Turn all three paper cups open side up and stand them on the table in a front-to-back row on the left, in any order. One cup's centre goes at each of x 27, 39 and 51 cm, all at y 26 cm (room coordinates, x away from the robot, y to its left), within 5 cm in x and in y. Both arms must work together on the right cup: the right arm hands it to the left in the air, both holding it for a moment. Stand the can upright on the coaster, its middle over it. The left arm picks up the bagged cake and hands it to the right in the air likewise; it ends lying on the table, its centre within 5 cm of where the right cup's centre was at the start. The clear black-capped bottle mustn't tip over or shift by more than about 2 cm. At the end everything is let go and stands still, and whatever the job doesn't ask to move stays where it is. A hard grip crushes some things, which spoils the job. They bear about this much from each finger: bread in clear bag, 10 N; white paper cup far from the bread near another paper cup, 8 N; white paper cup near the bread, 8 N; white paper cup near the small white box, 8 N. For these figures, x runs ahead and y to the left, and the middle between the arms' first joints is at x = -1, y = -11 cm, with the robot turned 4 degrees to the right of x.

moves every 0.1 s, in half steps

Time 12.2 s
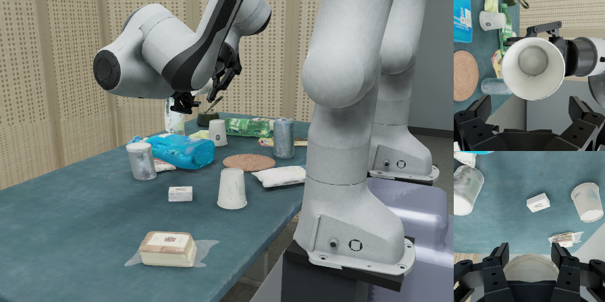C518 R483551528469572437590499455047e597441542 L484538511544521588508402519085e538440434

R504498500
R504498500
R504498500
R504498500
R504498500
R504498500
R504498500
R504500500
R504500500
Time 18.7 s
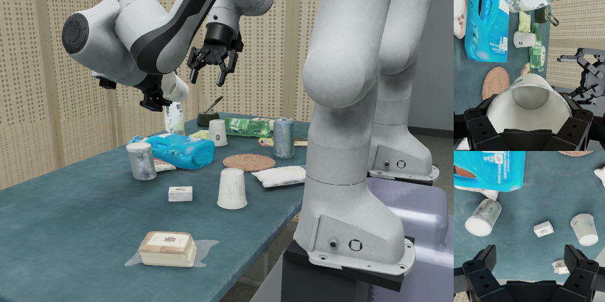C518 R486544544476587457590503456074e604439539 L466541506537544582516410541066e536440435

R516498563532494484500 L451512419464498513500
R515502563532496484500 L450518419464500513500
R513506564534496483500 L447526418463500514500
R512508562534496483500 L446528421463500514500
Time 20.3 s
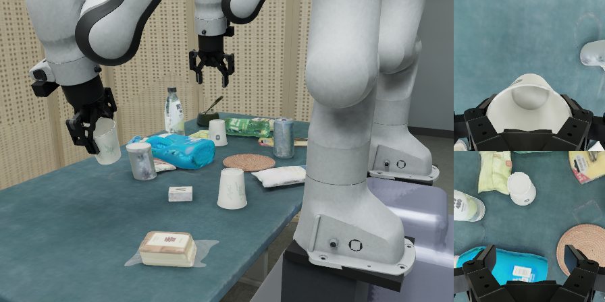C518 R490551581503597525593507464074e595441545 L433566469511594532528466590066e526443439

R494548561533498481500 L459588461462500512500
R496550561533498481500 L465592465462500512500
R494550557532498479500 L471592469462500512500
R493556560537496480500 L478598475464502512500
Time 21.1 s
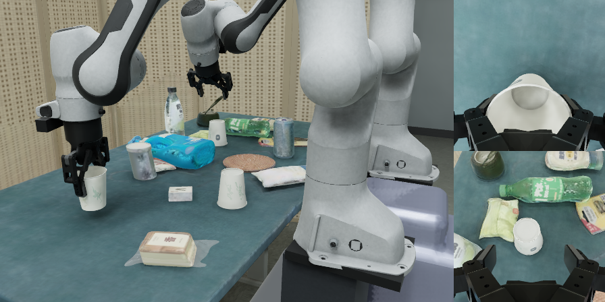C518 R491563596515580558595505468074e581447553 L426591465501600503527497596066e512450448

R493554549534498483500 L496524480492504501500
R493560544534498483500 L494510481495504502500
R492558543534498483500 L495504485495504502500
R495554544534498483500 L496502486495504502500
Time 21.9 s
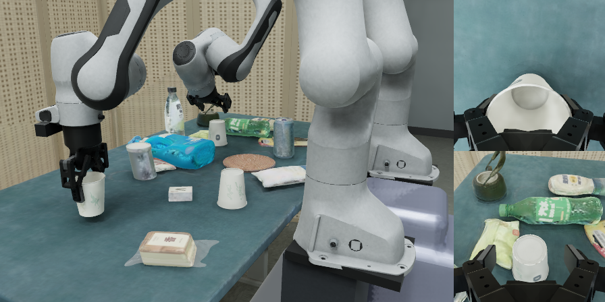C518 R491576604523562575595502470074e566456557 L425592463500600500528500596066e510451449

R496528526519496489500
R495528524518496492500
R494524522516498493500
R496524521515498494500
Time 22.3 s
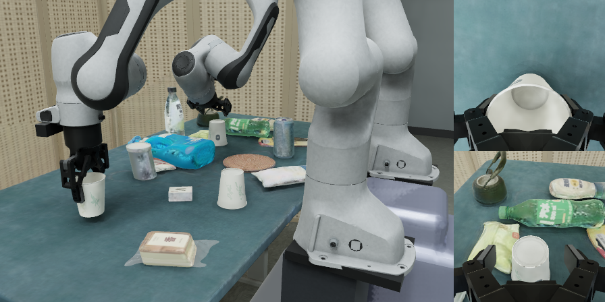C518 R492578605524557578595501470074e563459557 L426593463500600500529500596066e510451449

R494524522512498493500
R494520520510498493500
R495516519508498494500
R495512518509498496500
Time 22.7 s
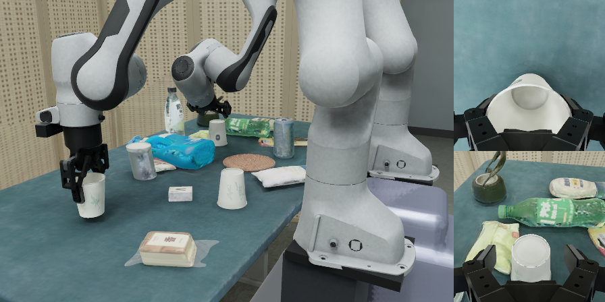C518 R491580606524557579595501470074e562460557 L426593462500600499528500596066e510451449

R496508515509498496500
R496508515509498496500
R496508515508496494500
R496510511507498495500
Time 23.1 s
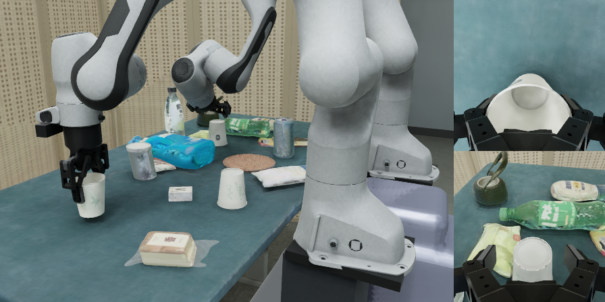C518 R491580607524555580596501471074e561461557 L426593462500600499528500596066e510451449

R497510508
R497506503
hold
R500496500
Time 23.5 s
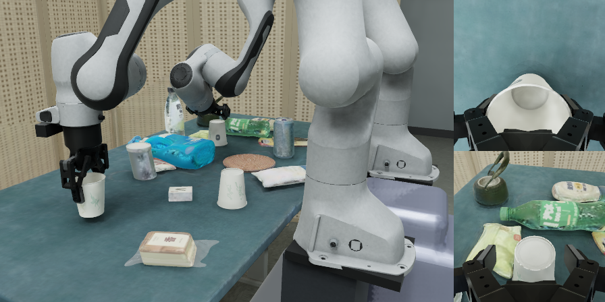C518 R491582608525553581596500471074e559462557 L426593463500600500528500596066e510451449

R500494500
R502494499
R504496498
R504496498
R504496498
R504496498
R504496498
R504496498
R504496498
R504496498
R504496498
R504498498
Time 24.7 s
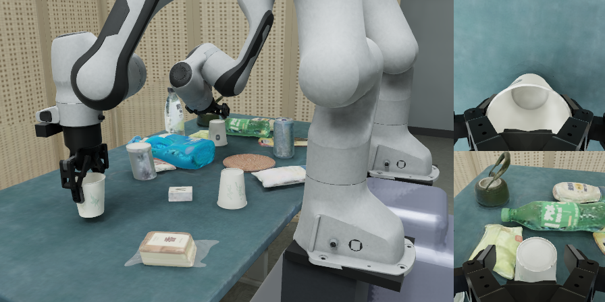C518 R490581608525553581596500471074e559462557 L425593463500600500528500596066e510451449

R505500498
R505500498
R504500498
hold
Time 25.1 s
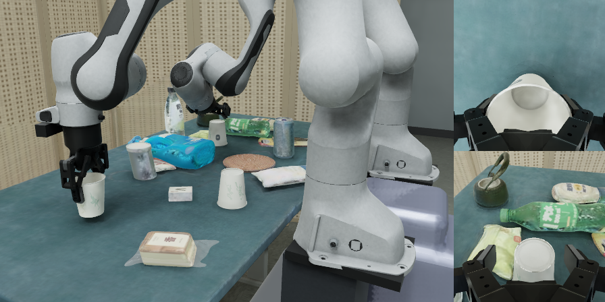C518 R491581608525553581596500471074e559462557 L425593463500600500528500596066e510451450

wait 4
R505514511 L500514500
R510524522 L500526500
R517544543 L500530500
R522558560 L498530501
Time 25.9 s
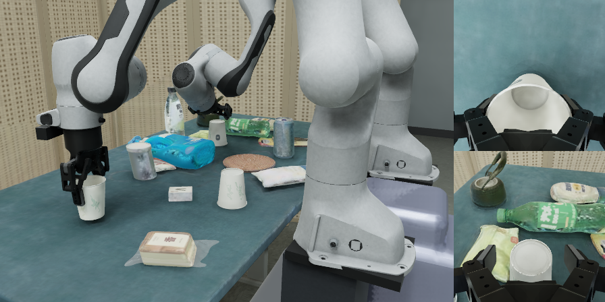C518 R493583610525553581596499471074e559462558 L426595462501600499529501596066e509452450

R519564564 L499524503
R515566559 L497514503
R506556543 L495508504503500501519
R499544529 L495504504503500503519
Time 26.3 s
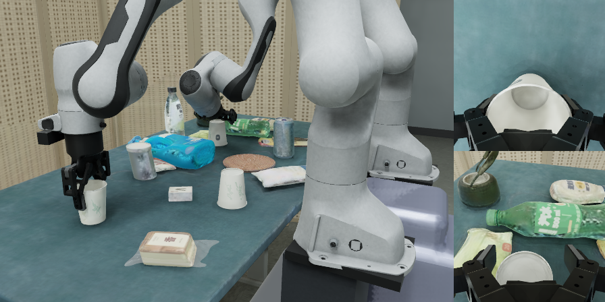C518 R497589617526553580596498471074e559464561 L426597462501600498529502596066e508453451

R493530518 L495504504503500503519
R488522512 L495504504504500500507
R485518511502498505473 L500496504
R486518513502498505473 L499486503
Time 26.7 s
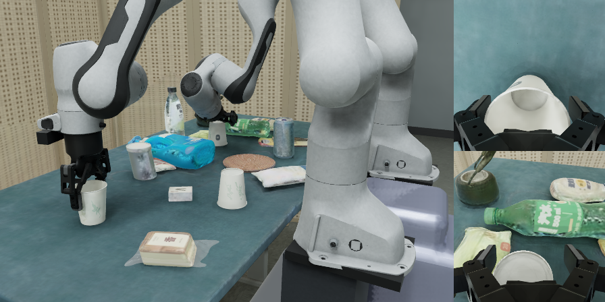C518 R497590618525554580596498471066e558465562 L426597462500600499528501596085e508453450

R488518512503498503474 L502456504
R490518511503500503488 L504428505
R491518510 L514402507
R492516508 L525386507
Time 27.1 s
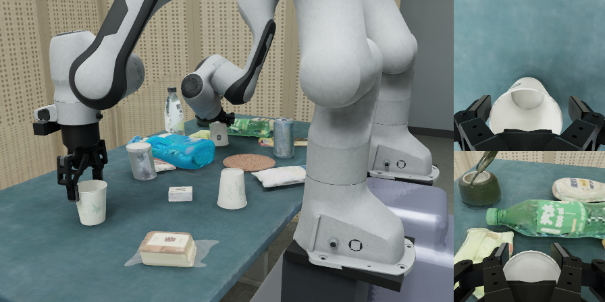C518 R497591619524553581596500471047e558465562 L424590463499600501528500596085e511451449

R492502506 L539380509503500497500
R493486503 L551384513505500496500
R493450490489500505500 L566396517514502492500
R494418481480500509500 L577406517521502489500
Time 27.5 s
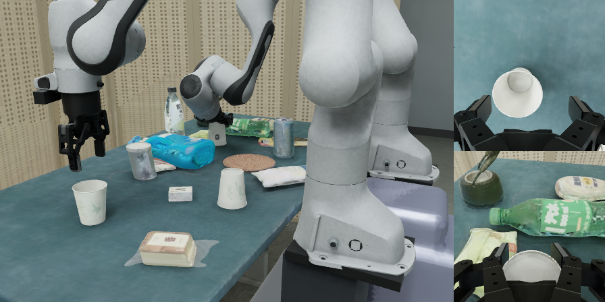C518 R495591620524554581596501471047e558465562 L427574466501600505529495596085e521445443

R498392460464502513500 L584414522530504485500
R506372443454502514500 L586418528538506483500
R513368425448502516500 L590422531544508481500
R520376411448500516500 L591426532547508482500
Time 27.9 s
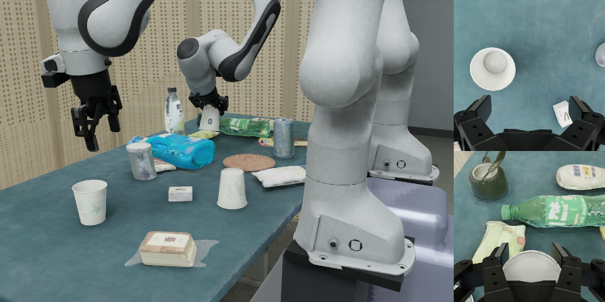C518 R490578613520573566594504467047e569456560 L436563471509597522529476593085e531441438

R522398401450498515500 L590432535547508482500
R522418396452498515500 L588436536545508483500
R524444415463498510500 L574450529536506487500
R522454416464498512500 L575452531536506487500
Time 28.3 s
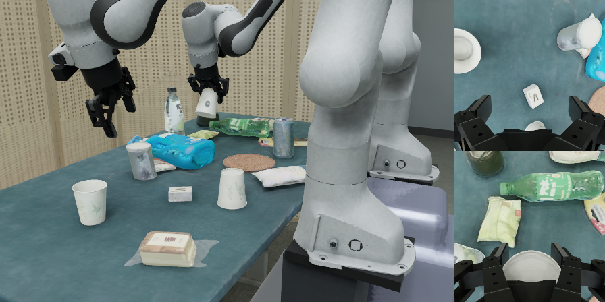C518 R490567602514586549594505465047e580448556 L444556476516591538528459586085e536440434

R520458411462498512500 L577452536537506486500
R520464421467496510500 L571458532534506487500
R519458418465496511500 L574456533536506488500
R516458408462496512500 L578454538538506488500
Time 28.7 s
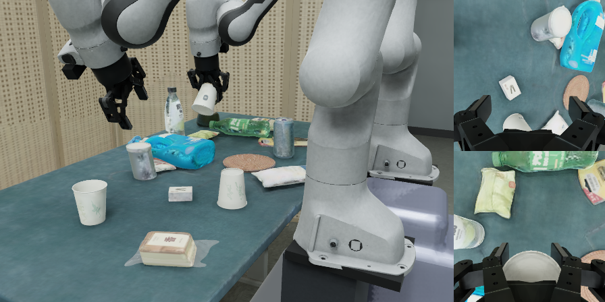C518 R488563590508595530593504463047e585445552 L452551481523582552526443578085e540439432

R517462418468496512500 L570458535535506489500
R518462416467496514500 L573458538536506488500
R516464408463498516500 L578456544540506487500
R519470420469496514500 L571462539536506488500
